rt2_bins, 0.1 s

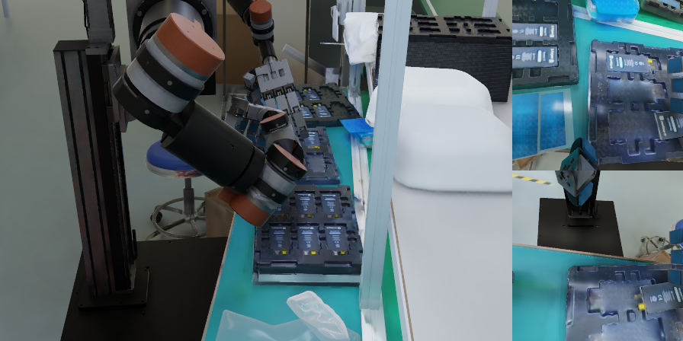R 212 35 76, -33 -21 -92, -53 -77 36, 136, tips -101 -34 149, -160 -195 131, -132 -215 127, -101 -230 127. L 341 262 57, 27 24 -93, 53 -84 -6, 139, tips -104 38 147, -153 199 131, -125 218 128, -91 229 130. Base. Camera 114 -1582 872, 8 88 -47, 100 -9 0

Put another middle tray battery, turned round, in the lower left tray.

0 127 128 128 128 129 128 5 128 128 128 128 128 128 128 128 128 128 128 128 129 128 127 128 127 128 6 128 128 128 128 128 128 128 128 128 128 128 128 128 128 128
